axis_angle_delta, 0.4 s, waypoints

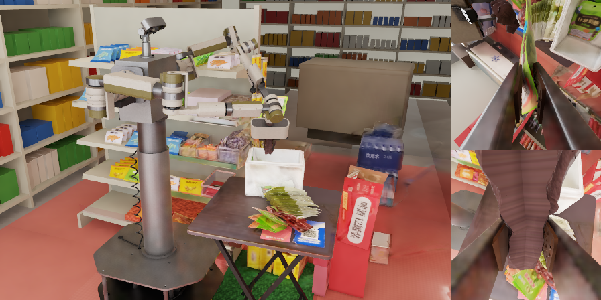R 586 -26 309, -15 56 -81, 96 27 1, 27. L 529 174 464, 61 -40 -69, -19 77 -61, 10. Camera 990 -1678 909, -32 88 -34, 94 34 0

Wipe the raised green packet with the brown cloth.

right position: 2.7 3.3 3.5; rotation: 0.89 0.28 -0.35 5.5; gripper: 2.0
left position: 0.0 0.0 0.0; rotation: -0.87 0.25 0.42 0.7; gripper: 0.5
